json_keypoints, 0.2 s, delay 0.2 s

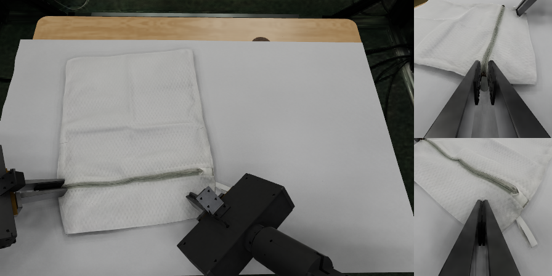R 480 63 21, 50 51 -70, 71 -70 0, 0. L 501 304 31, 30 -72 -63, -92 -39 0, 9. Camera 335 61 571, 44 -3 -90, -2 -100 3
{"right": {"points": [419.7, 1.8, 104.7, 472.9, 69.6, 20.6, 487.1, 55.5, 20.6]}, "left": {"points": [465.4, 390.1, 105.9, 488.2, 298.4, 30.6, 514.8, 309.5, 30.6]}}

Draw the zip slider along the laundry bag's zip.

{"right": {"points": [420.0, 1.9, 104.7, 473.2, 69.7, 20.5, 487.5, 55.6, 20.6]}, "left": {"points": [468.2, 367.8, 106.3, 495.6, 277.5, 31.4, 514.0, 285.4, 31.4]}}
